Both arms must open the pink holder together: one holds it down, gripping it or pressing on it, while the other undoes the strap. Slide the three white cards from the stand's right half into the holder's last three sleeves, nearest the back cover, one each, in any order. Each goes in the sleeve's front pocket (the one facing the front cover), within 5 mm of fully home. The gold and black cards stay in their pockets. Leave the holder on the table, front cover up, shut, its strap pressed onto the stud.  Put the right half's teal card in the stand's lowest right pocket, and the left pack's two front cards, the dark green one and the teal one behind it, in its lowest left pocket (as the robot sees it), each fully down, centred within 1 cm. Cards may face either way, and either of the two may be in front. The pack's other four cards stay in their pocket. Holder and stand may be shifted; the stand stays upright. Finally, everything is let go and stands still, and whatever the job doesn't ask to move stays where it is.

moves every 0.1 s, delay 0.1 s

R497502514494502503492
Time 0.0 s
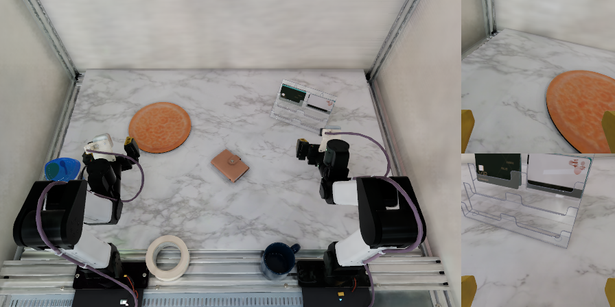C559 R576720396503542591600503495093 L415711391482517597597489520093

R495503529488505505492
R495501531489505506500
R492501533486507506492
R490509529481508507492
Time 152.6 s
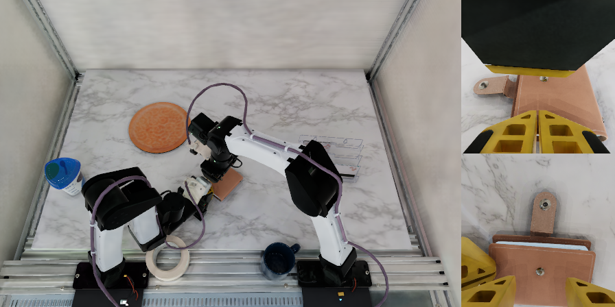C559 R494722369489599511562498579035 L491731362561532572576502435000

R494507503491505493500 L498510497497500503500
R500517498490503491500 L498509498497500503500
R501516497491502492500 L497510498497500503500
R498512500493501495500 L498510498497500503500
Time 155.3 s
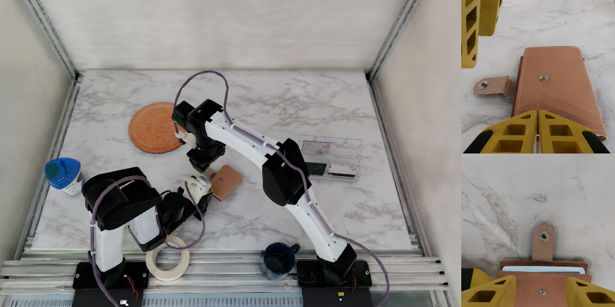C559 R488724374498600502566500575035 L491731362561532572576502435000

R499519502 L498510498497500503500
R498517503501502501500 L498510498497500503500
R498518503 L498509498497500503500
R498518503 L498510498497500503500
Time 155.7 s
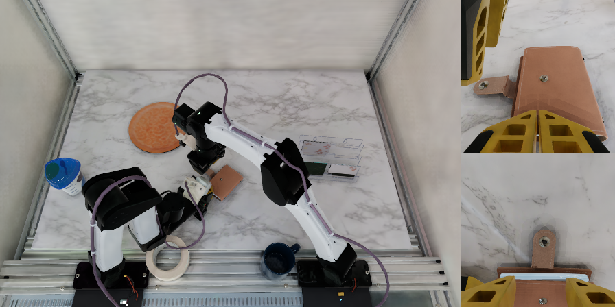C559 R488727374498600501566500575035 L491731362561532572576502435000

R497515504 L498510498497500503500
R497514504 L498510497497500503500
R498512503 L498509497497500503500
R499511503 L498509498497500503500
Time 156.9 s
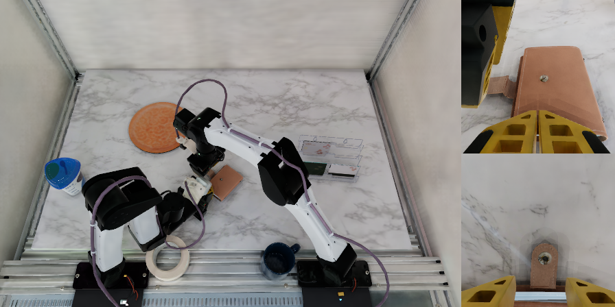C559 R487732375497600502567500575035 L491731362561532572576502435000

L498509497497500503500
L498510498497500503500
R502503501499501499500 L497510498497500503500
R502506501 L498510498497500503500
R502507501498500498500 L498509497497500503500
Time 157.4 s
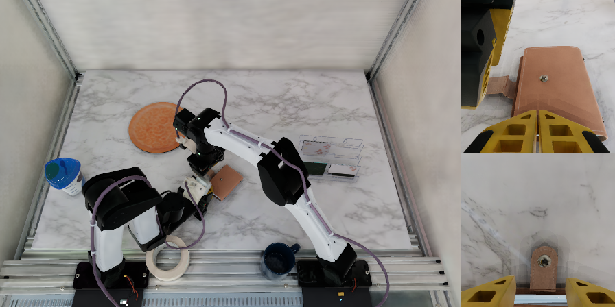C559 R487733375497600502567500574035 L491731362561532572576502435000

R501507501 L498510497497500503500
R500506501 L498510498497500503500
R500502502499499500500 L497510498497500503500
R499499502 L498509498497500503500
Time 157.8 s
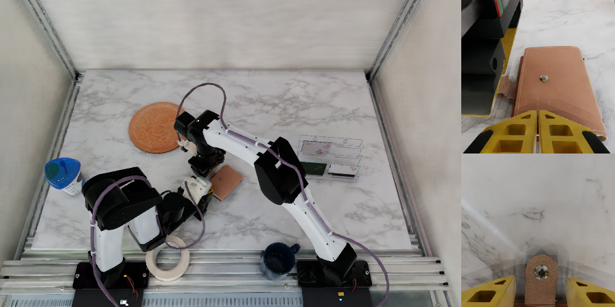C559 R488736375500600500568500574035 L491731362561532572576502435000

R499498502 L498510497497500503500
R498497502 L498510497497500503500
R497495502 L498509498497500503500
R497495501 L497509498497500503500
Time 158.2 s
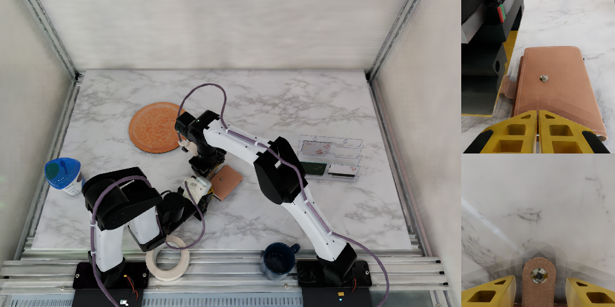C559 R488737375500600499568501573035 L491731362561532572576502435000

R497495501 L498510498497500503500
R498496501 L498510497497500503500
R499496501 L498510497497500503500
R500497500 L498509498497500503500
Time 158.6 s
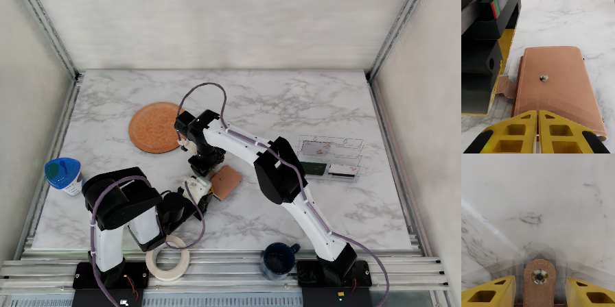C559 R488737376499600500568501573035 L491731362561532572576502435000

L497510498497500504500
R502500498 L498510498497500503500
R502500498 L498510498497500503500
R502500498 L498510498497500503500
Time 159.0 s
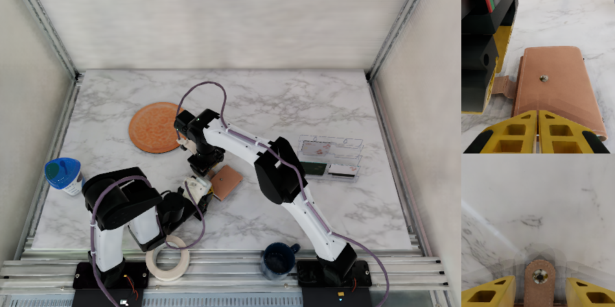C559 R487736376498600500568501574035 L491731362561532572576502435000

R502500499 L498509498497500503500
L498510497497500503500
L498510497497500503500
L498510498497500503500
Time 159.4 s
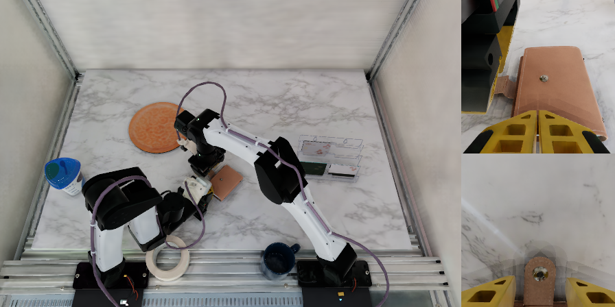C559 R488736376499600499567501574035 L491731362561532572576502435000

R500501500 L497510498497500503500
R500503500 L498510498497500503500
R500503500 L498509497497500503500
R500503500 L498509497497500503500
R500503500 L498510498497500503500
R500503500 L498510498497500504500
R500503500 L498510498497500503500
R500503500 L498510498497500503500
R500503500 L498509498497500503500
R500503500 L498510498497500504500
R499502500 L498510498497500503500
L498510498497500503500
L498510498497500503500
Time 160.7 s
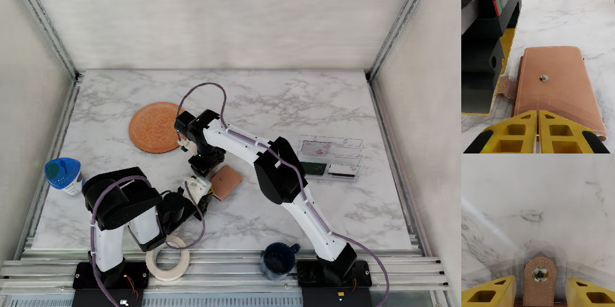C559 R488737376499600499567501574035 L491731362561532572576502435000

R500502500500501499500 L498509497497500503500
R500503500 L498510497497500504500
R500503500 L498510498497500504500
L497510498497500504500
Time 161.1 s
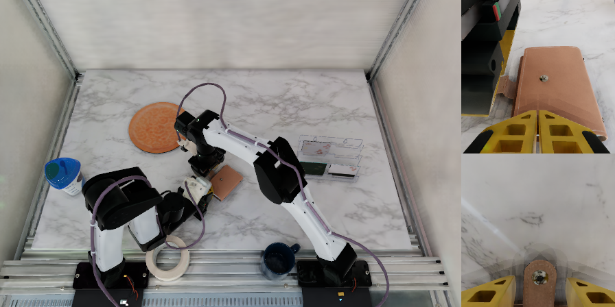C559 R488737376499600499567501574035 L491731362561532572576502435000

L497510498497500503500
L498510498497500503500
L498510497497500503500
L498510497497500503500
L498510498497500503500
L497510498497500504500
R500499500500501499478 L498510498497500504500
R500499500500501499478 L498510498497500503500
R499499500500500499488 L498510498497500503500
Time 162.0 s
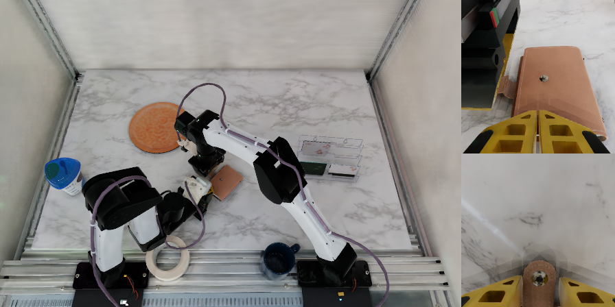C559 R488737376499600499567501574023 L491731362561532572576502435000

R500499501501500499493 L497510498497500503500
R500499501501500499493 L498510497497500503500
R500499501501500499493 L498510497497500504500
L498509497497500504500
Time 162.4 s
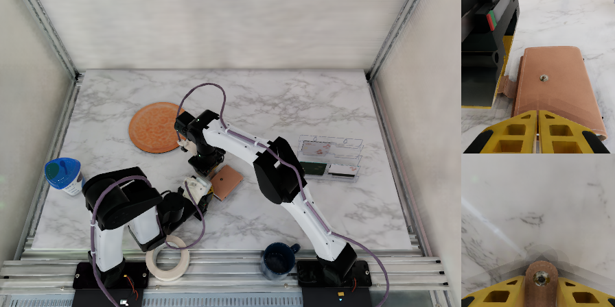C559 R488737376500600499567501574021 L491731362561532572576501435000

L497510498497500504500
L497510498497500504500
L497510498497500503500
L497510498497500503500
L498510497497500503500
L498502497497501504500
L498494497497501504500
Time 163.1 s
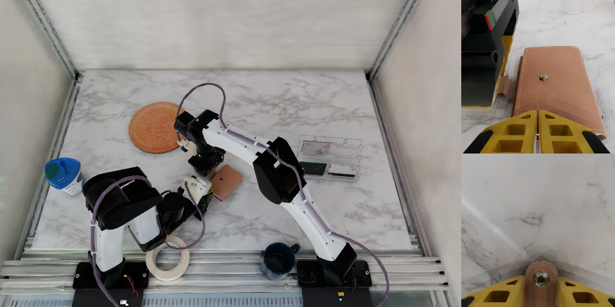C559 R488737376500600498567501574021 L491731362562532572576501435000

L497490496498502506514
L498486496500503506506
L499484497507506510506
L499482499512508514500
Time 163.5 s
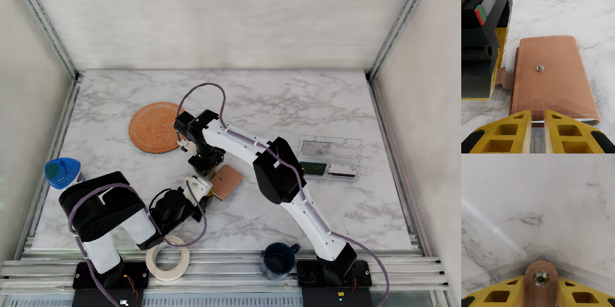C559 R488737376500600499567501574021 L490731359561540568573504432006

L500477500517510515507
L501473502520510515506
L503471503521511515509
L503471504521511515506
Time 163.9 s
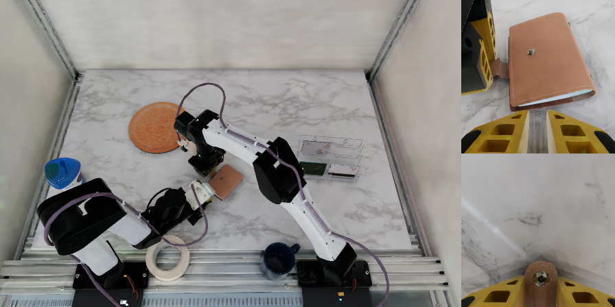C559 R488737376500600499567501574021 L489732357559548565563523426013

L504470506522511515509
L507468507523511515506
L509468509524512514509
L512465512524512513506
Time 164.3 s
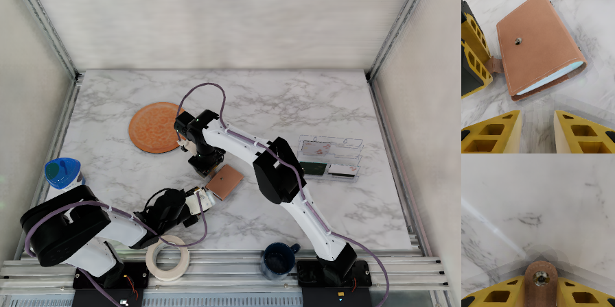C559 R488737376500600499567501574021 L487733354557554562545543421023

L513463515525513511509
L513464515525513512506
L513465515525513512508
L513467514524513513506
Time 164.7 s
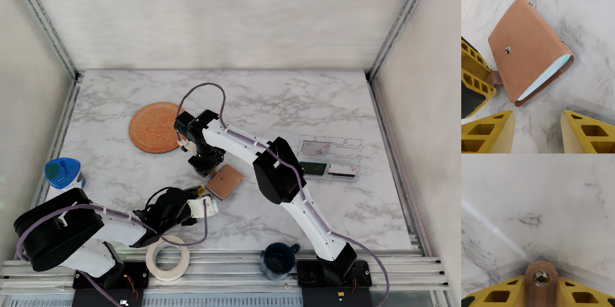C559 R488737376500600499567501574021 L487732355557556561523560423033

L513468514524513513509
L512470513523514513506
L511472513523514514508
L510473513523514515506
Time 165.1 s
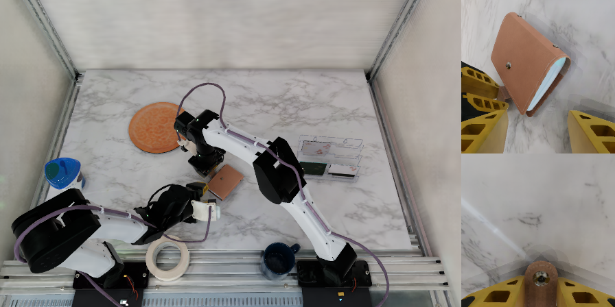C559 R488737376500600499567501574021 L489730355557557560500572431043

L510474513523513515509
L509476512522513515506
L509478512522513516509
L508479512522513516506
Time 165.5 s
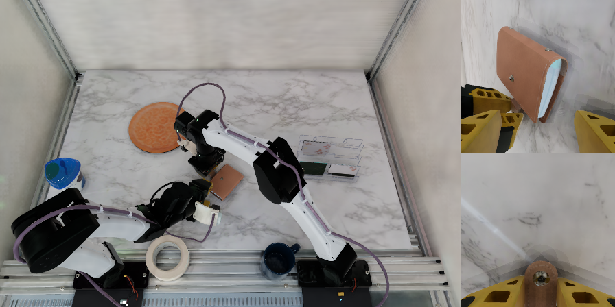C559 R488737376500600499567501574021 L491729356557558559477580444053

L508483512518509512505
L508486513515505507500
L508487514512502503500
L506487513510500501500
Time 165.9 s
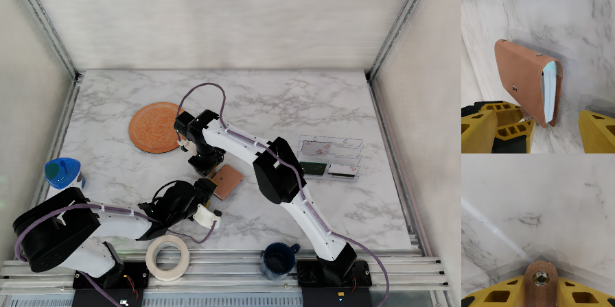C559 R488737376500600499567501574021 L493729356556559558460581457058

L504487511508498499500
L503487510507497499500
L502487510507497499500
L502488510507497499500
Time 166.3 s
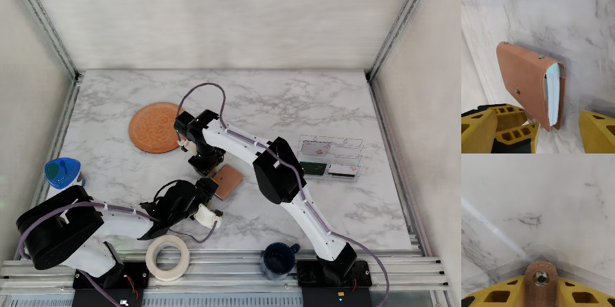C559 R488737376500600499567501574021 L493729356557558558458581459059

L502487510507497499500
L502488510506497499500
L502488510506497499500
L501489507504498498500
L500490503503499498500
L500490503503499498500
L501489506503500498500
L502489508502500498500
L505489510502500498500
L506488512503500498500
L506488514503499498500
L506488513504499497500
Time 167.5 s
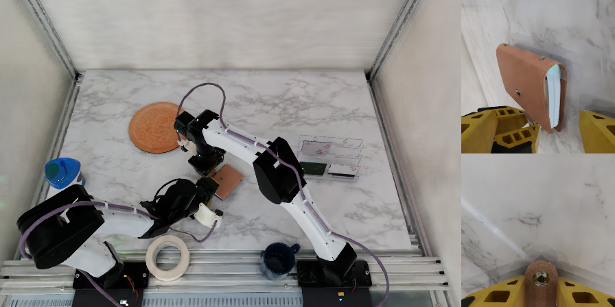C559 R488737376500600499567501574021 L494729357557559557457581459059

L505488512504499497500
L504488510504499497500
L503488510504498497500
L503488510504498497500
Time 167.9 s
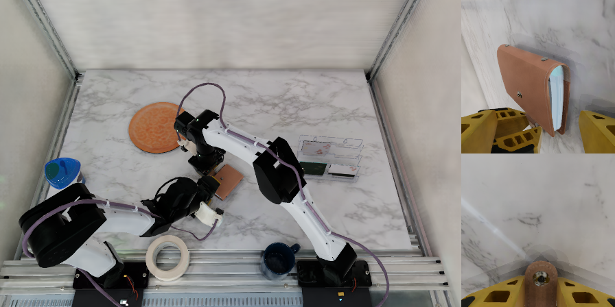C559 R488737376500600499567501574021 L494729357558559557457581459059

L503488510504498497500
L503488510504498497500
L503488510504498497500
L503484510505498496500
L503480510505498495500
L503476510506498495500
L503473510507498494500
L503473510507498494500
L504473511507498493500
L505473511508498493500
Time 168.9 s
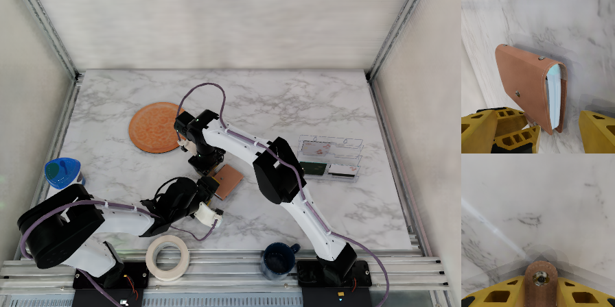C559 R488737376500600499567501574021 L494729357557560556456580459059

L505473512508498493500
L505473512508498493500
L505473512508498493500
L506474511507498493500
L506477509506498494500
L505483508505498495500
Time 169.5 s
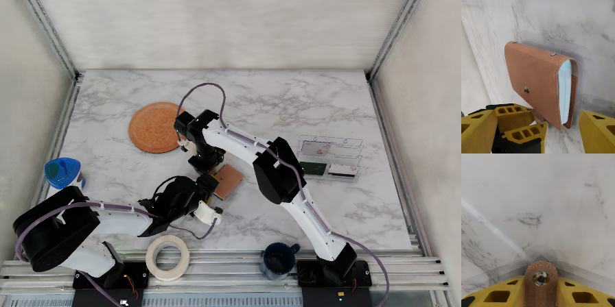C559 R488737376500600499567501574021 L494726358558557558458582460059

L504486508504498496500
L504489507504499497500
L504490506503499497500
L503492505503499498500
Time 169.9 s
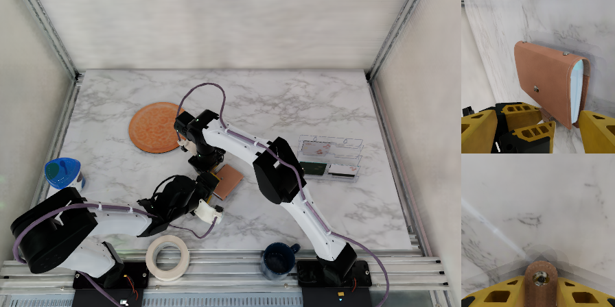C559 R488737376500600499567501574021 L495724359559555559461584462059

L502495503
L500498501
hold
hold
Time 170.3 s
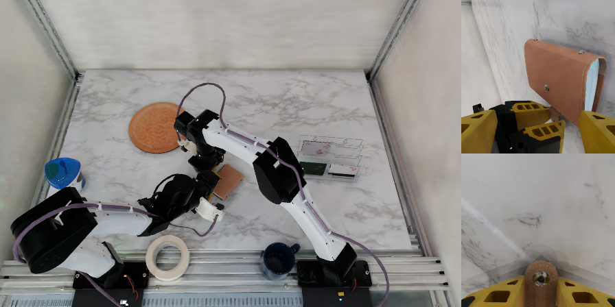C559 R488737376500600499567501574021 L495722360560553561462585463059

hold
L499504498
L498506497498500501500
L498507496
L497511496497500503500
L498514496497501504500
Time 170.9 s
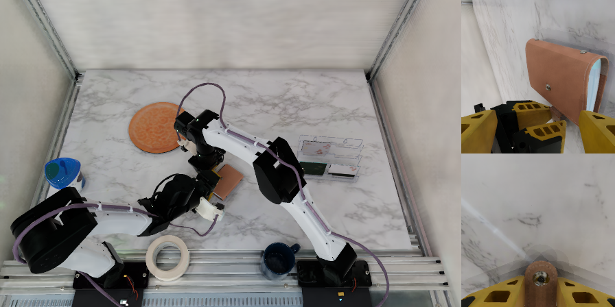C559 R488737376500600499567501574021 L495722360560552561463585464059

L498516496496501504500
L498516496496501504500
L498516496496500504500
L498514497497500503500
L498513497497501503500
L498513496497501503500
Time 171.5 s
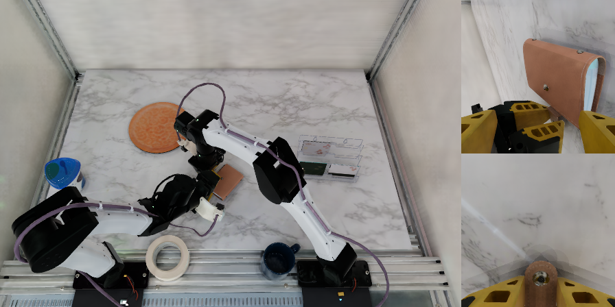C559 R488737376500600499567501574021 L495723360559553561462585463059

L498513496497501503500
L498511497497500503500
L499508497
L499505498
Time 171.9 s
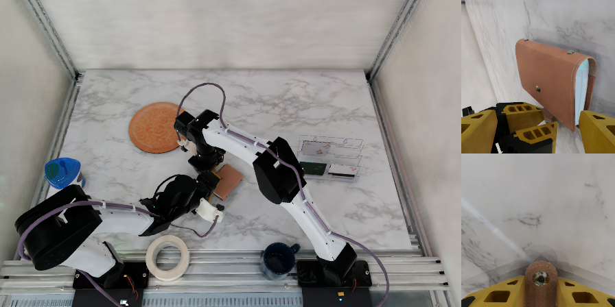C559 R488737376500600499567501574021 L495725360558555560461584462059

L499504498
L499503498
L499503498
L499503498
L499503499
L499503499
L499502499
hold
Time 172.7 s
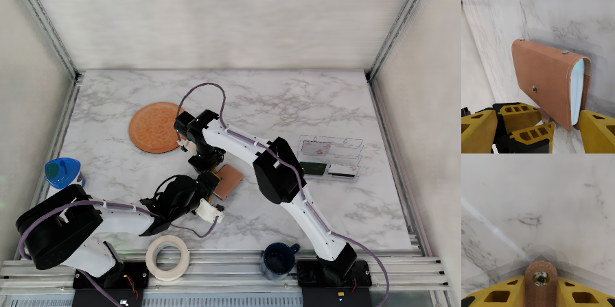C559 R488737376500600499567501574021 L495726360558556560460583461059

hold
hold
hold
hold
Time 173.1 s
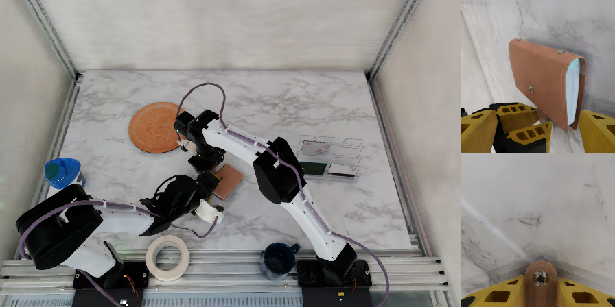C559 R488737376500600499567501574021 L494726359557557559459582461059

L502499504
L505500506
L506498507
L506496507
L505491505502500497500
L503489504503500497500
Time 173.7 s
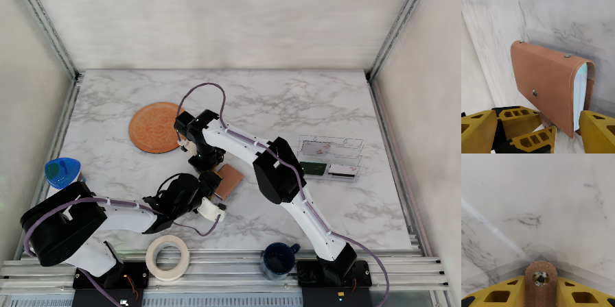C559 R488737376500600499567500574021 L496726361557557559459582461059

L503484503504500495500
L504479503505500494500
L504479504505500494500
L504480504505500494500
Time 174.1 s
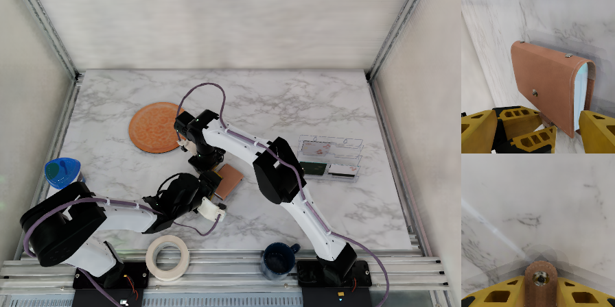C559 R488737376500600499567500574021 L496726361557557559459582461059

L504482503504500495500
L504483503504500495500
L504483503504500495500
L504484503504500495500
